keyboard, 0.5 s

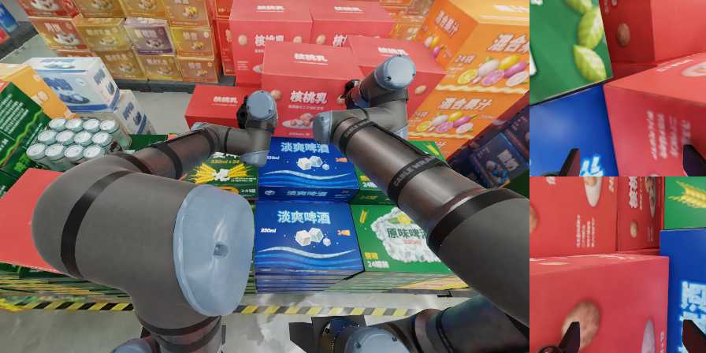R 298 489 627, 1 80 60, -2 60 -80, 88. L 35 584 630, 12 80 59, 16 -61 78, 87. Camera 1671, 2 83 56, 100 -2 0

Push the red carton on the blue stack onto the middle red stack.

R> w5 x1 L> d1 w5
